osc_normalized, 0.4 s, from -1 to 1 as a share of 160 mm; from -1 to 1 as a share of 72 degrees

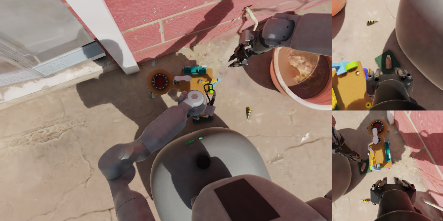R 473 -260 236, 0 24 -97, 92 -38 -10, 25. L 310 -83 95, -12 -20 -97, -78 62 -4, 51. Camera 312 99 1142, 5 -2 -100, -32 -95 0

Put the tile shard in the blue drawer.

[0.000, 0.000, 0.000, 0.000, 0.000, 0.000, 0.47, -0.019, 0.006, -0.034, 0.003, 0.028, 0.036, -0.07]
